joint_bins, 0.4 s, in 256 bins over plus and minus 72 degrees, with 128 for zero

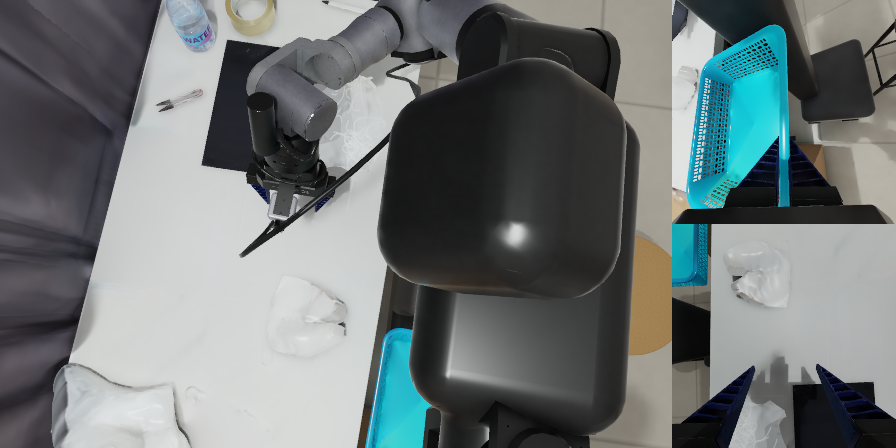R joints -28 -43 29 -123 -61 91 -122, 281 -100 123, 0 42 -91, 100 -3 -1, 89. L joints 65 44 -12 -90 -41 -43 113, -112 273 -1, 33 -57 -75, -90 4 -43, 12. Camera 173 74 1059, 2 -16 -99, -99 -14 0

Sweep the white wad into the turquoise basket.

104 147 148 154 124 126 105 219 109 122 122 146 125 128 126 0
